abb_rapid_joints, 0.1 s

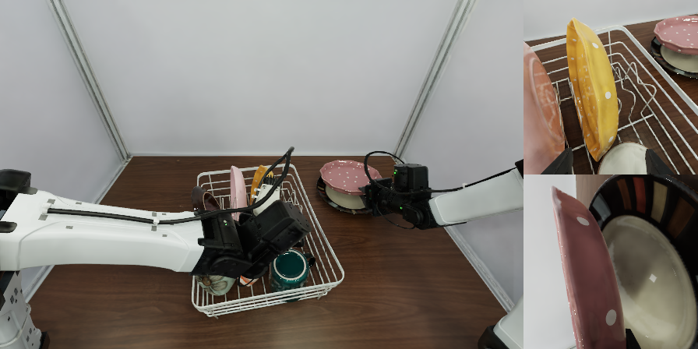R joints 9 103 43 29 -6 87, 452 -312 71, 83 23 -52, -50 -13 -86, 17. L joints -72 110 80 -17 -49 -37, 270 -13 159, 86 -18 -49, -23 -97 -4, 55. Camera -87 5 582, 77 0 -63, 0 -100 0
T_ROB_R: MoveAbsJ [9.3,103.1,42.8,28.9,-5.8,87.3], vmax, fine, tool0;
T_ROB_R: g_MoveTo 17.4;
T_ROB_L: MoveAbsJ [-72.1,110.4,79.9,-17.4,-49.3,-37.2], vmax, fine, tool0;
T_ROB_L: g_MoveTo 54.7;

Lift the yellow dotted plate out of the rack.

T_ROB_R: MoveAbsJ [10.1,105.9,43.4,31.3,-4.8,88.0], vmax, fine, tool0;
T_ROB_R: g_MoveTo 0.0;
T_ROB_L: g_MoveTo 55.3;
